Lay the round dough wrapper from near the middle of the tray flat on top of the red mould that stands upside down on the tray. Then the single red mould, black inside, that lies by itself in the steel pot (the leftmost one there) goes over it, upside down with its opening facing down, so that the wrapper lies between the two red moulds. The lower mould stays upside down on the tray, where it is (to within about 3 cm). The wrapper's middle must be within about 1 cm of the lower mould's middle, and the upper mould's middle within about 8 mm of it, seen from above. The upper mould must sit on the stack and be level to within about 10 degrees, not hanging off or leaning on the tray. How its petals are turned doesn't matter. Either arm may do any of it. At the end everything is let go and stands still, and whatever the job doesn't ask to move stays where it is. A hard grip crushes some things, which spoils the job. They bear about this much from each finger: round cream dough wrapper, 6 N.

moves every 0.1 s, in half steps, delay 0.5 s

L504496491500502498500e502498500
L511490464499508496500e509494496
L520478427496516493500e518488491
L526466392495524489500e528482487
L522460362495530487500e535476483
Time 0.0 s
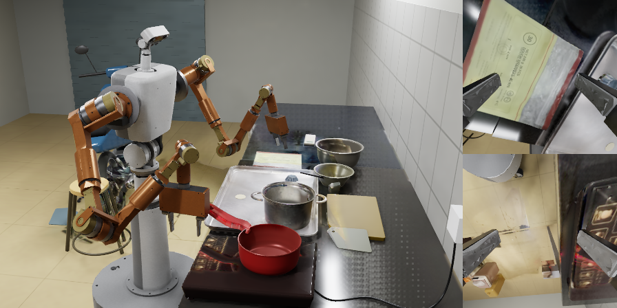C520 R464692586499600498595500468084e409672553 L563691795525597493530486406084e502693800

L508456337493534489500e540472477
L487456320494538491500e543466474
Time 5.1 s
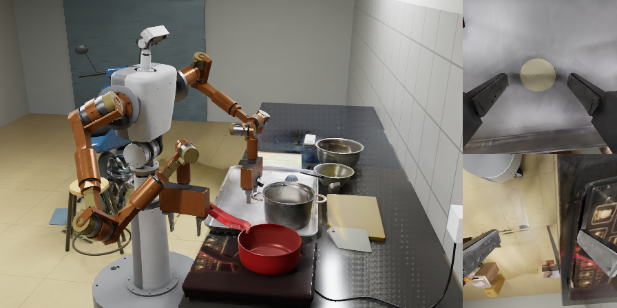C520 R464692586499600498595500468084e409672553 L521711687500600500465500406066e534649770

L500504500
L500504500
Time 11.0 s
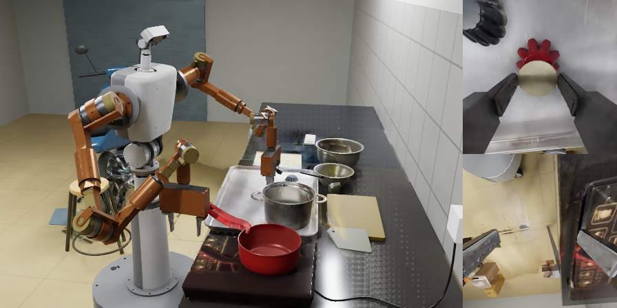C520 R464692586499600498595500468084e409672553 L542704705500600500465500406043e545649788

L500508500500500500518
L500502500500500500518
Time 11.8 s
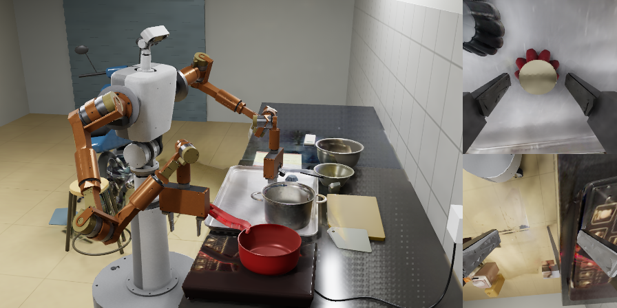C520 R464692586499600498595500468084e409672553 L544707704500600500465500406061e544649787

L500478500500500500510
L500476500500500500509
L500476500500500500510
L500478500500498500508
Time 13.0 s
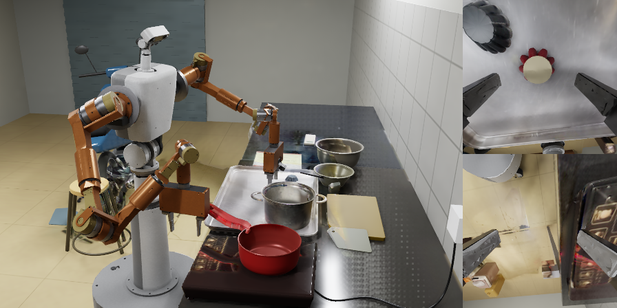C520 R464692586499600498595500468084e409672553 L544700704500600500466500406084e546646786

L409476457462518545500e472560528
L406456454451518550500e463572534
L414436456441514552500e455580541
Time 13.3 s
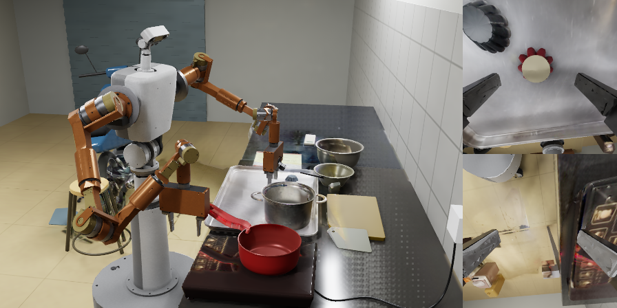C520 R464692586499600498595500468084e409672553 L543699703498600498465497406084e545647787

L433414464434508550500e447582544
L462394475429500547500e440582546
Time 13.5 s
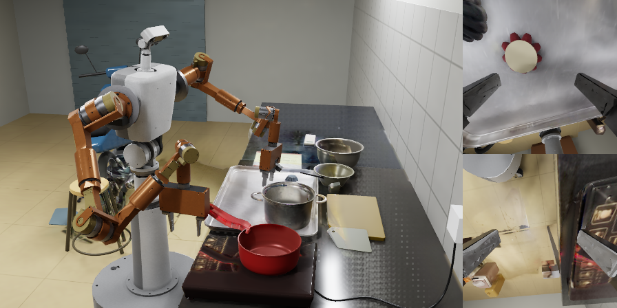C520 R464692586499600498595500468084e409672553 L538699701490599493462490408084e545649788

L496384491427492544500e431580547
L529384509427484539500e428576548
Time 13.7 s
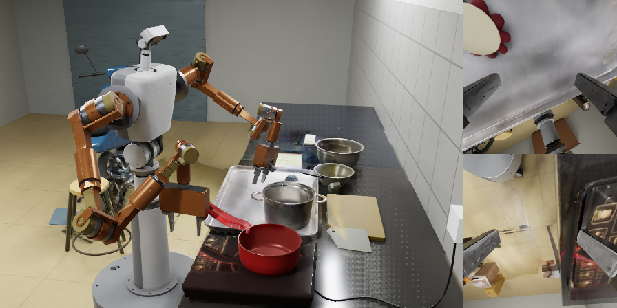C520 R464692586499600498595500468084e409672553 L526695695467591476459463417084e541657791

L557392531432476532500e426568548
L578404548437468527500e425560546
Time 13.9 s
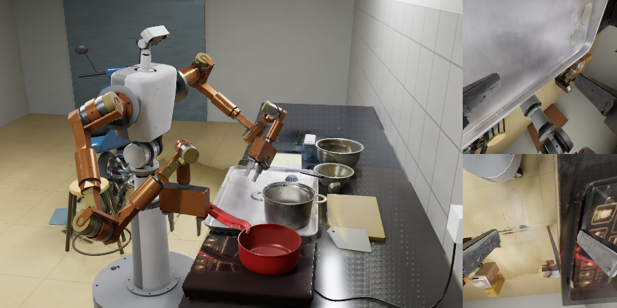C520 R464692586499600498595500468084e409672553 L519689691453580463462444427084e537664794

L590422561444466523500e428552541
L588442570455466518500e437540535
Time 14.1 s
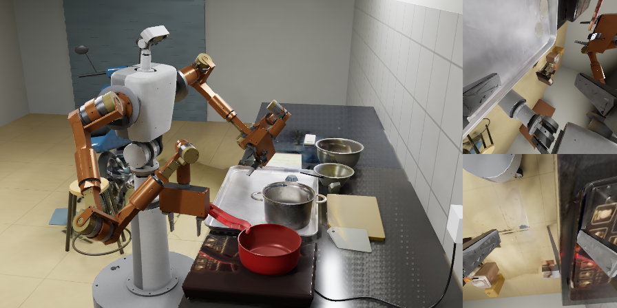C520 R464692586499600498595500468084e409672553 L514677688440558444473420446084e531673799

L577460567466470513500e445532528
L560476555475476508500e459522519
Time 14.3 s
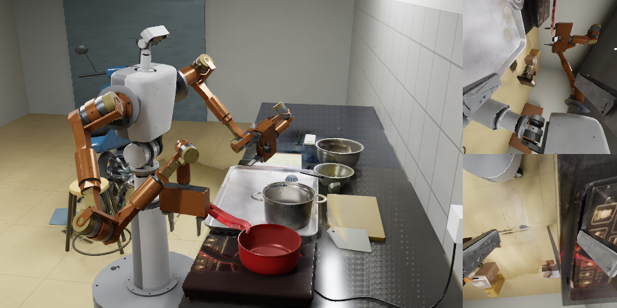C520 R464692586499600498595500468084e409672553 L517664689437530428489405470084e523681804

L535488532486486503500e476512512
L511496512496496501500e493504504
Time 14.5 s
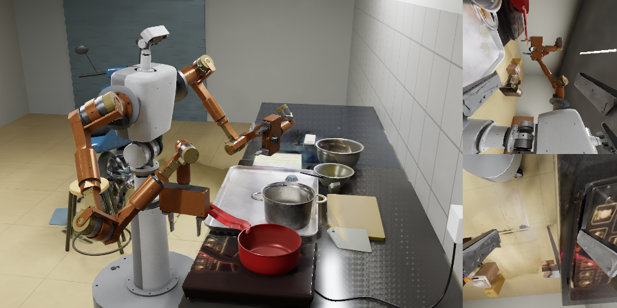C520 R464692586499600498595500468084e409672553 L526653694444505417501400494084e515687810

hold
hold
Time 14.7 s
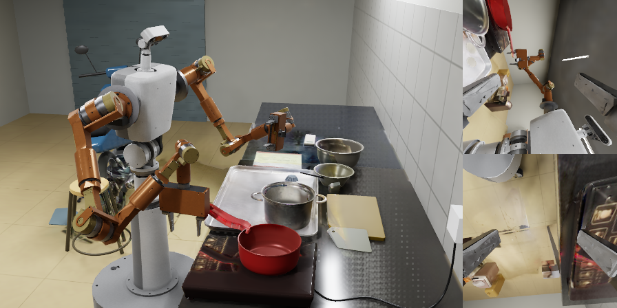C520 R464692586499600498595500468084e409672553 L538645703458483411507402516084e507693814

hold
hold
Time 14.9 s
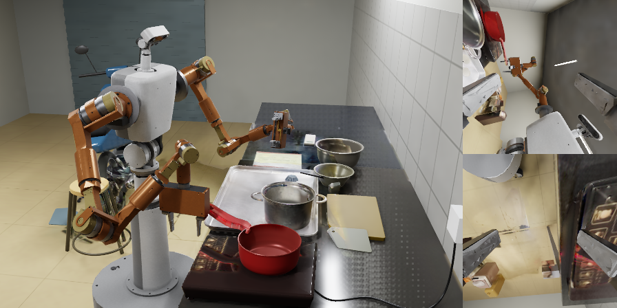C520 R464692586499600498595500468084e409672553 L543643708466475409508403524084e503695816

R507488496501508496500e502500501
R528460487504526483500e507500504
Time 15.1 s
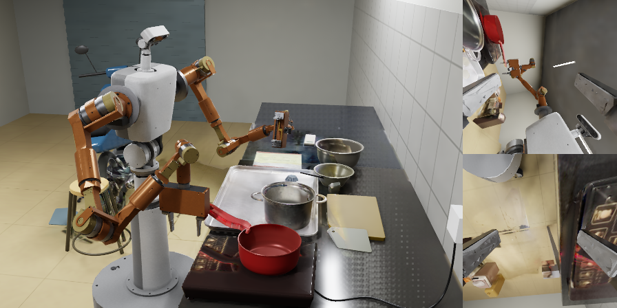C520 R464692586499600498595500468084e409672553 L544643709467474409508404525084e502695816

R545428474509548469500e510502508
R548408461513560462500e513502509
R540406455517562461500e513502509
R526420456516554467500e508502506
R511448470511534479500e505500503
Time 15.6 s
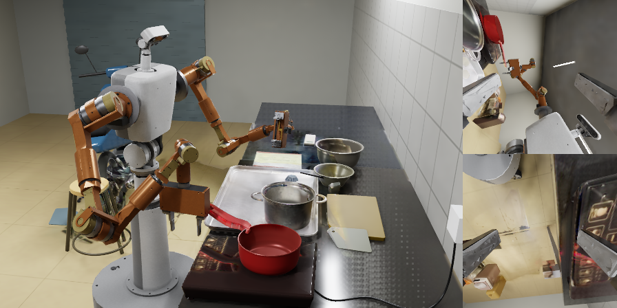C520 R465690586502600499593498462084e409672553 L544643709467474409508404525084e502695816

R503480489504512493500e502500501
hold
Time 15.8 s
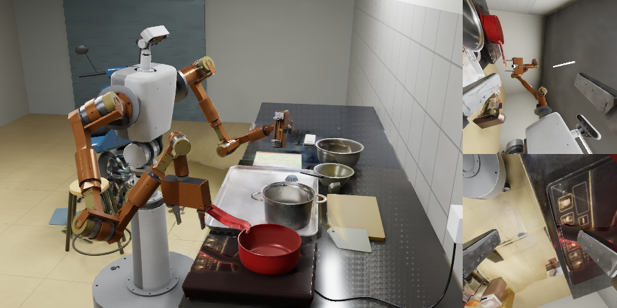C520 R470681582515599501582488444084e411672554 L544643709467474409508404525084e502695816

hold
hold
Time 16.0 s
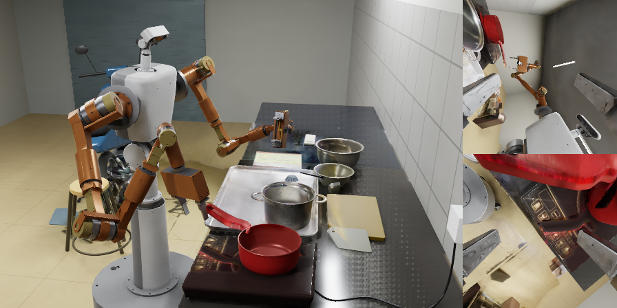C520 R475670577530595502564481426084e412672555 L544643709467474409508404525084e502695816

hold
R506498500500500498500e503502503
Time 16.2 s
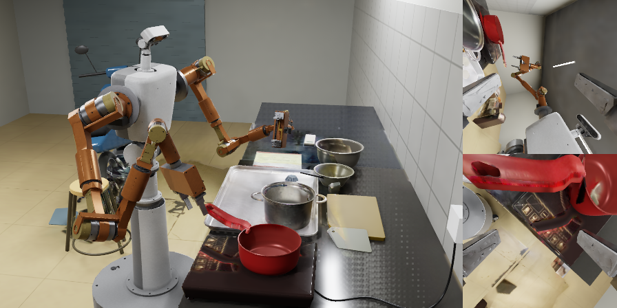C520 R475666575536593502556480420084e413672555 L544643709467474409508404525084e502695816

R525496500503502495500e516508514
R550492502508504490500e535518532
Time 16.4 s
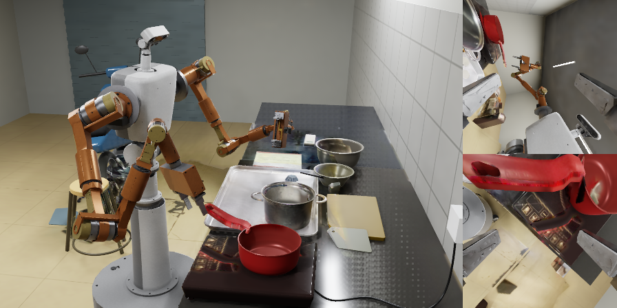C520 R475666574536593502555480419084e413672555 L544643709467474409508404525084e502695816

R573488504513504484500e554522548
R593488507516504483500e570524563
R606488510517504485500e584522578
R614490516517504485500e594516592
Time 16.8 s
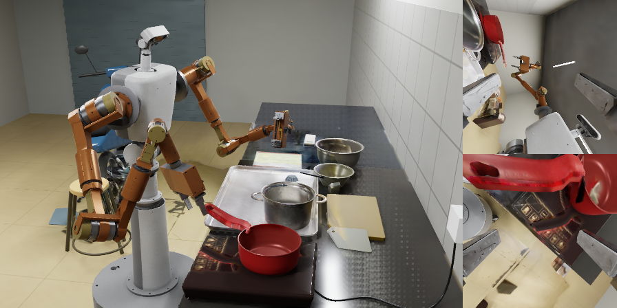C520 R476666574537593502555480419084e414672556 L544643709467474409508404525084e502695816

R619496527519502487500e597510605
R622506541518498491500e600500617
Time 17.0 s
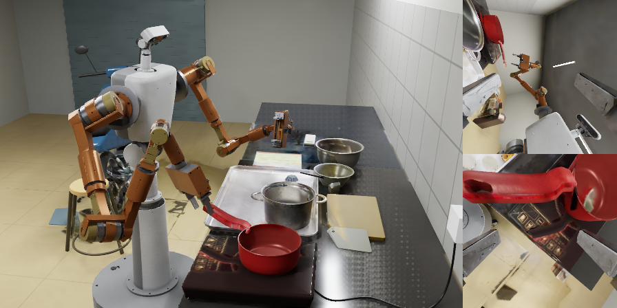C520 R483665574541591504553480417084e418674560 L544643709467474409508404525084e502695816

R620514558515494496500e598490625
R615520578515490500500e592478631
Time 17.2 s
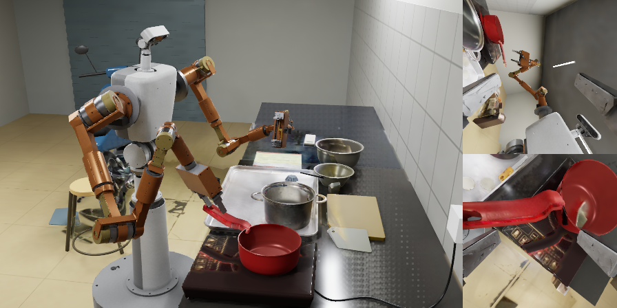C520 R493664575546588509550482415084e426677567 L544642709467474409508404525084e502695816

R608524598511486503500e584468635
R598528615508480506500e572458636
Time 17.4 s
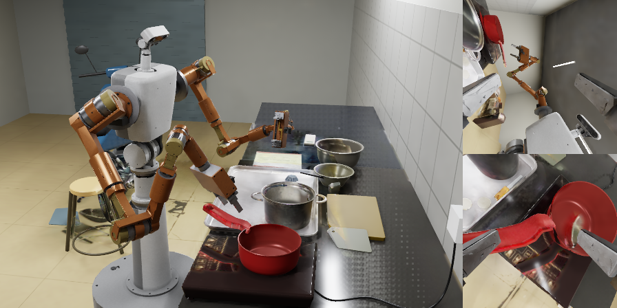C520 R506663576551585514548485413084e436678578 L544642709467474409508404525084e502695816

R583528631504474509500e561452633
R567524642501470510500e549448628
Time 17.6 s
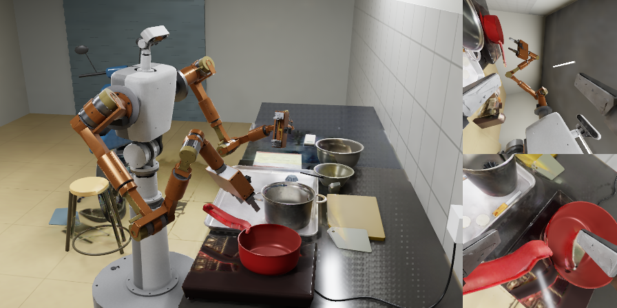C520 R519664580553582519548489413084e447678590 L544642709467474409508404525084e502695816

R551520644498468509500e535448619
R537516637496468507500e523452606
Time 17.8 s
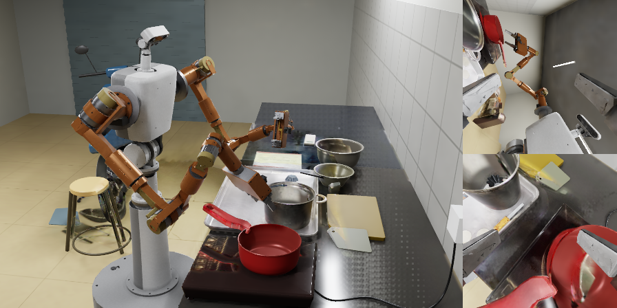C520 R531667589552582525552493415084e456675604 L544642709467474409508404525084e502695816

R524512624494470508500e515456589
R514508604493474506500e508464570
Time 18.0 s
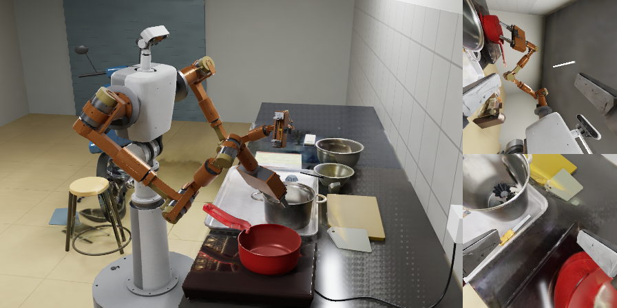C520 R541671601547583531559497419084e464671619 L544642709467474409508404525084e502695816

R507504575495480503500e503474551
R503502545497490503500e502484531
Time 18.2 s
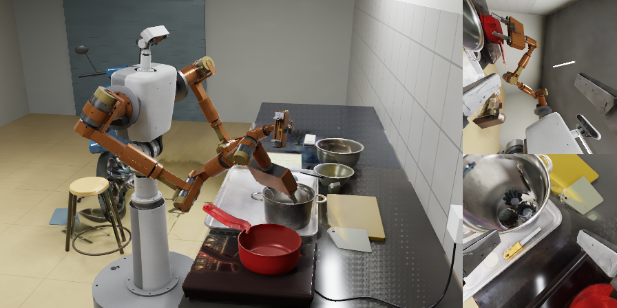C520 R548674616540584536568499427084e469666632 L544642709467474409508404525084e502695816

R500500516e499494511
hold
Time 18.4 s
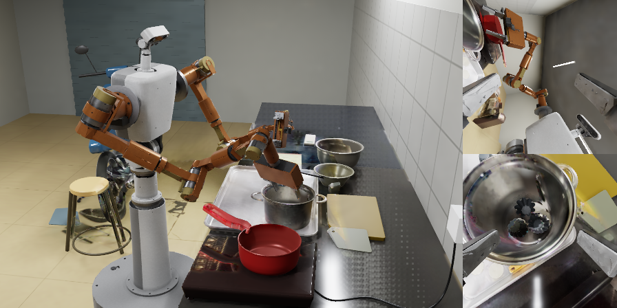C520 R551675627535586538574500433084e471662641 L544642709467474409508404525084e502695816

hold
hold
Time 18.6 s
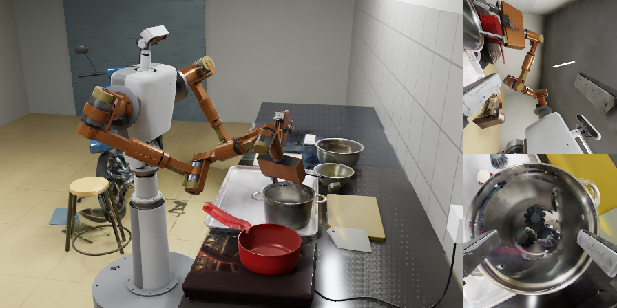C520 R553677641527588539582500442084e472657650 L544642709467474409508404525084e502695816

hold
R508524508500498500500e496502507
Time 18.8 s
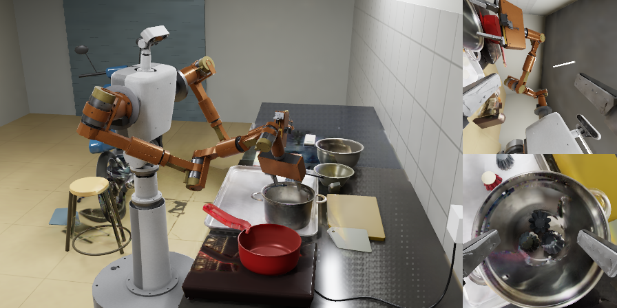C520 R553677645525588539583500445084e472656653 L544642709467473409508404525084e502695816

R525576527498494500500e488504524
R530612546495492503500e482506534
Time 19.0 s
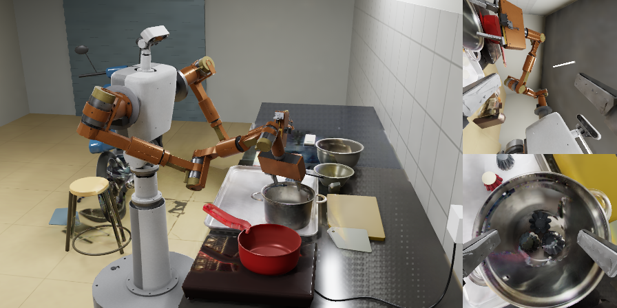C520 R553677645525588539583500445084e472656653 L544642709467473409508404525084e502695816

R516594545495492503500e484506527
R505540519e493496522
R499508502e502484522
Re504482522
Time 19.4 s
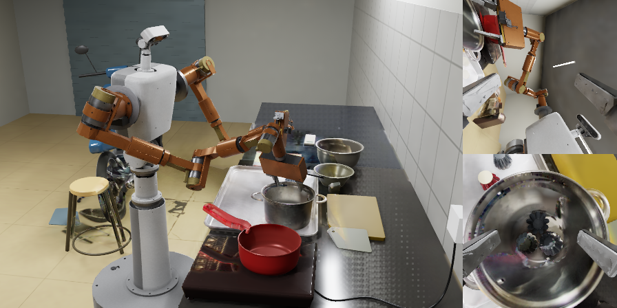C520 R555681645526589539584499445084e471656654 L544642709467473409508404525084e502695816

Re504482522
Re504482522
